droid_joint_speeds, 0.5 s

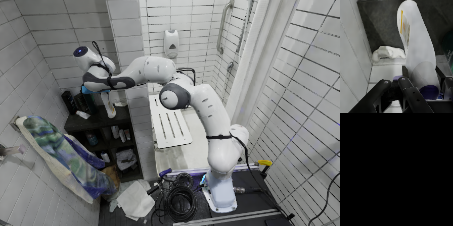R joints 44 39 20 -60 -34 109 65, 513 618 333, 40 0 -91, -2 100 0, 39. Camera -394 308 906, 75 -9 -65, -12 -99 0

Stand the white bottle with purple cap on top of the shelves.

[0.03, 0.10, -0.04, 0.11, -0.01, -0.03, 0.05, 1.00]
